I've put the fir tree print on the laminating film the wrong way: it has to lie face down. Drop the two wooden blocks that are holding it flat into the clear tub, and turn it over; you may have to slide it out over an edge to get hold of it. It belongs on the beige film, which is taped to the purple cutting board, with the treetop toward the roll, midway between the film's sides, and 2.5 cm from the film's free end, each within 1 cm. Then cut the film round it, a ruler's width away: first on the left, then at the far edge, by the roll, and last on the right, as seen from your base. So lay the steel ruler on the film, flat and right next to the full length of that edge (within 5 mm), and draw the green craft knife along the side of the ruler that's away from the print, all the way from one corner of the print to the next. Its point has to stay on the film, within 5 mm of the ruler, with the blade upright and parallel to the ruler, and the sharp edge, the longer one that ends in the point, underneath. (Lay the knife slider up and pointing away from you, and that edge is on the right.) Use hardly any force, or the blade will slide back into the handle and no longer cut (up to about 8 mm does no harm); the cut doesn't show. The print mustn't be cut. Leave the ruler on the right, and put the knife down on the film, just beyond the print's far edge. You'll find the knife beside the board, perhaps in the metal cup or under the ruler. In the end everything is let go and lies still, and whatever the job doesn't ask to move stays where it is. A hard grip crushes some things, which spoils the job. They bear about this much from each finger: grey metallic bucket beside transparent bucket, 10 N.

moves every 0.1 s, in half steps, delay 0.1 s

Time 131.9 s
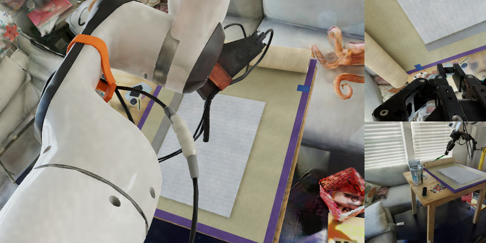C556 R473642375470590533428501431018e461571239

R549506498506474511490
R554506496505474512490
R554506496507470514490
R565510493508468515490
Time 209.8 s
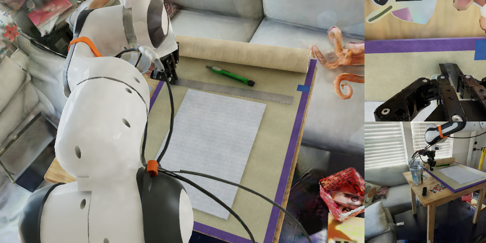C556 R455676402500600500538501593004e456598282

hold
hold
hold
hold
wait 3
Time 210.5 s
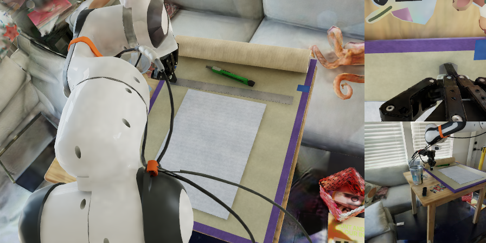C556 R455676402500600500538501593000e456598282

hold
hold
hold
hold
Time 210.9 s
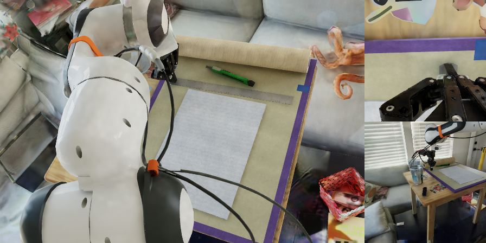C556 R455676402500600499538501593000e456599283

hold
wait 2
R501482498
R503466497500498500500
R506454481500490503500
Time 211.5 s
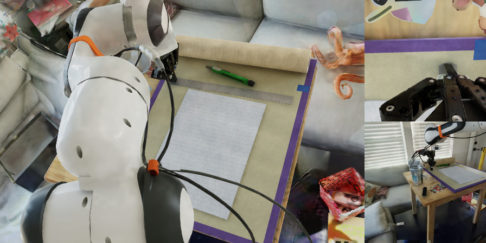C556 R455675402500600499538501593000e457598282

R509450463499482504500
R515460434498470509514
R519472408495462512500
R515484410495468512500
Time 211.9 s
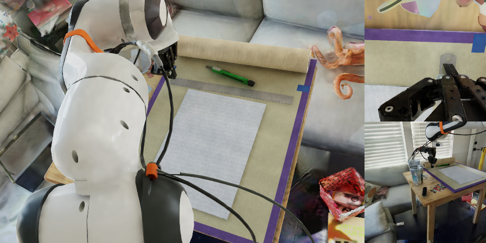C556 R457669399500600498527502596011e457595279

R511492399495466515496
R507496392496462517493
R503500402497466516495
R504500398498464517500
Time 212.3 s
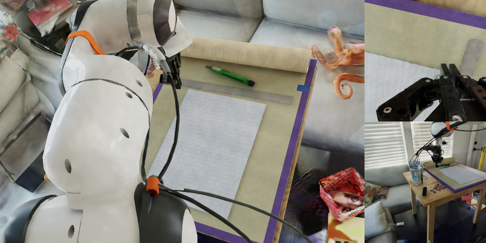C556 R460668389497600493513507599007e459589273

R505500393500462518500
R503500405501466517500
R507500400501466517506
R507500397501462517506
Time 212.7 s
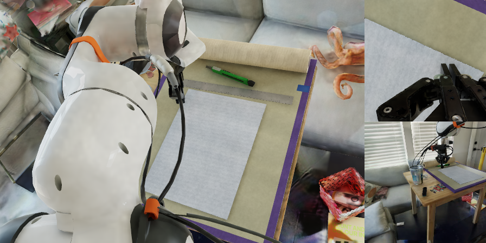C556 R463668377492599489495511599008e461583265

R503502408501466517505
R505500403501466517500
R505500396500462518500
R503500405500468516500
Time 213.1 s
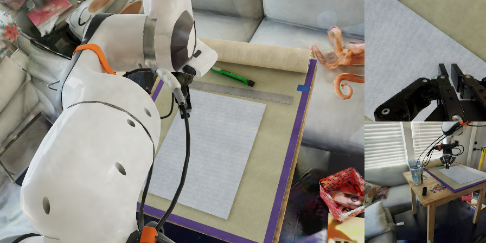C556 R466668364489598485474512596013e461578257

R504498398500466516505
R507498392498462517505
R503498402500468516500
R506498399498466517500
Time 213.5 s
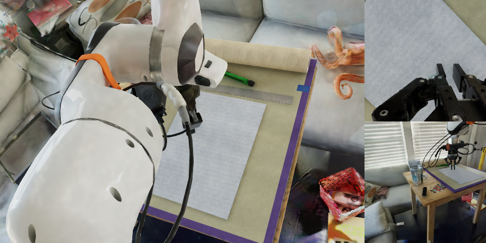C556 R469668352487597480457513589019e461575250

R508498393498464517500
R506500405500468516500
R507500400500466516506
R507500395498464517506
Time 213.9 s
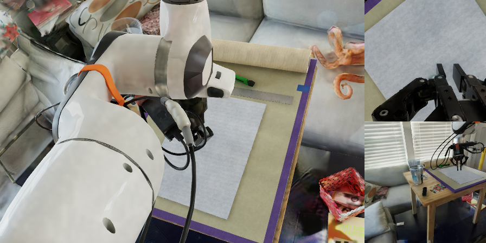C556 R471667341485596475442512580020e461573244

R506500405500468516505
R510500400500466516500
R512500394500462516500
R510500406499468513500
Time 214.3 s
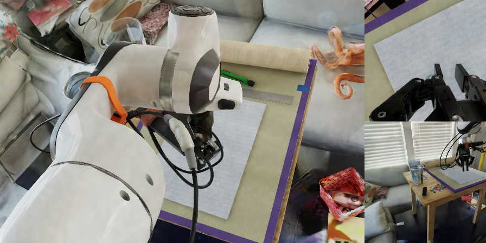C556 R473667329483594469428510568025e460571238

R514500401501466511506
R517502395501462511506
R516502405501466508500
R516504405499466510500
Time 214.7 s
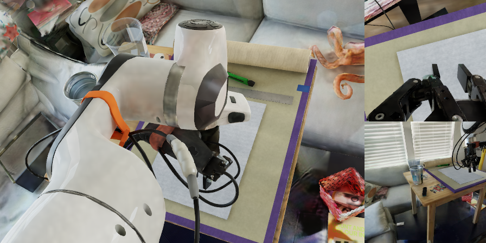C556 R475667319483592465418507557031e459570232

R515506410501468508500
R514508414502468510500
R510508434502478507500
R507514443503482505500
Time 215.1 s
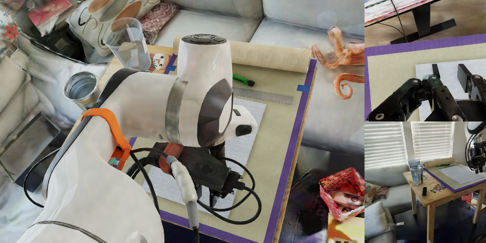C556 R478667308485591461410503543031e458569226

R507520453502484504500
R507524456502486504500
R505520464503490503500
R504522471504492501500
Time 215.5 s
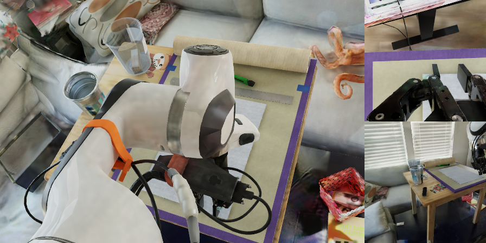C556 R478668304485590458407502538031e458569224

R503522479507496501500
R503526484507496501500
R503526487508496499500
R504528490508498499500
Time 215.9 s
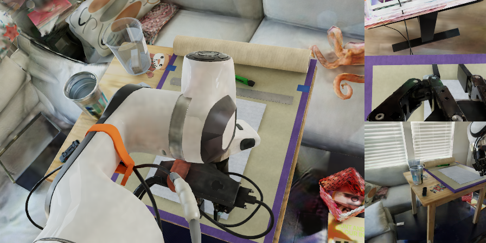C556 R478670302485589457407502536031e458569223

R504528493508498499500
R504524493508498499500
R505520494508498499500
R504516495508498499500
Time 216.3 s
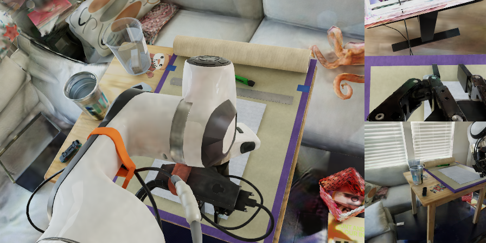C556 R478672302485589457407502536031e458569223

R504514495508498499500
R504514495508498499500
R504510493506498500500
R502504491
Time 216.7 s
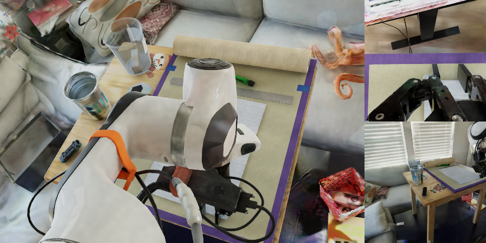C556 R479674302485590459407501536031e458569223

R502500494
hold
hold
hold
